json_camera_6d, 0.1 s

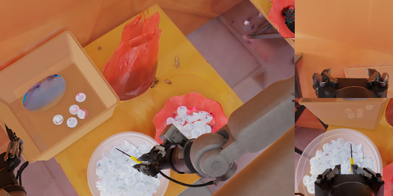R -30 186 1040, -58 21 78, 51 -66 56, 25. L -387 88 891, -48 -70 53, 86 -48 15, 88. Camera 1138, 0 -34 -94
{"right": {"position": [-0.030, 0.186, 1.040], "rotation": [-0.634, -0.721, -0.279, 0.506, -0.660, 0.555], "gripper": 0.025}, "left": {"position": [-0.387, 0.088, 0.891], "rotation": [-0.145, -0.529, -0.836, 0.864, -0.480, 0.154], "gripper": 0.088}}

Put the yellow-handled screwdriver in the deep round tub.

{"right": {"position": [-0.029, 0.186, 1.040], "rotation": [-0.635, -0.721, -0.278, 0.507, -0.660, 0.555], "gripper": 0.026}, "left": {"position": [-0.387, 0.088, 0.891], "rotation": [-0.145, -0.529, -0.836, 0.864, -0.480, 0.154], "gripper": 0.088}}
